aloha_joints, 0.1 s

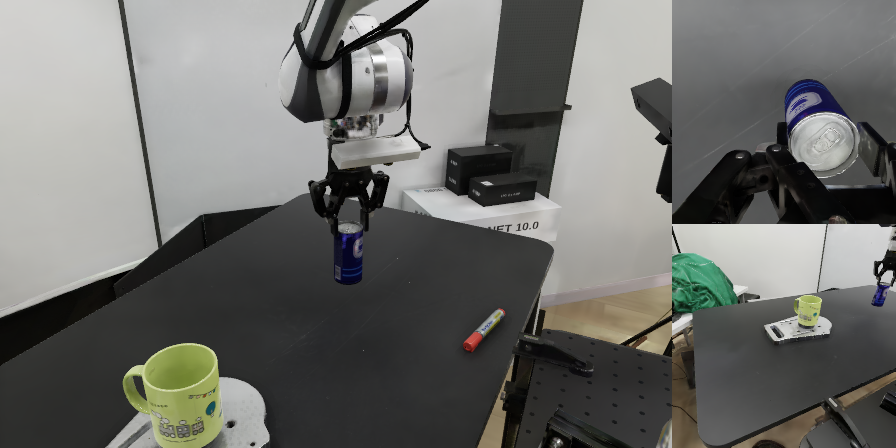R joints -21 31 -17 -112 13 142 -4, 494 -373 157, -1 0 -100, 66 75 -1, 52. Camera 155 371 540, 40 -82 -42, -90 -44 0
[-0.364, 0.543, -0.290, -1.953, 0.235, 2.477, -0.075, 0.60]

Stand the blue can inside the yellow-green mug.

[-0.290, 0.431, -0.301, -2.067, 0.202, 2.485, 0.003, 0.13]
